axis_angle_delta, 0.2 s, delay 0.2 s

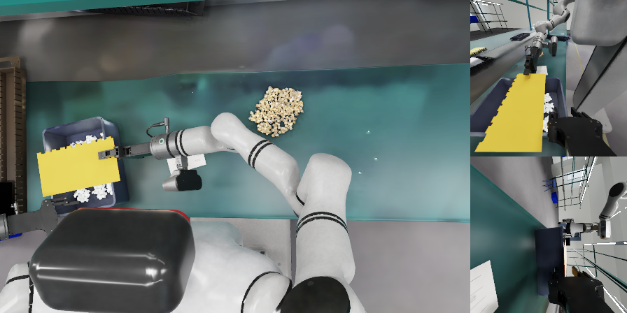R 211 223 90, -10 95 -28, -4 28 96, 42. L 72 329 75, 15 -70 -69, -98 -21 0, 42. Camera 155 -185 843, 7 15 -99, 0 -99 -15

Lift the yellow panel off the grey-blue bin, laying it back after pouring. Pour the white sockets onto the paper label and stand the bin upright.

right position: 0.1 0.0 -0.1; rotation: 0.16 0.56 -0.82 0.7; gripper: 0.0
left position: 0.0 -0.1 -0.1; rotation: -0.08 -0.07 -0.99 0.4; gripper: 0.0
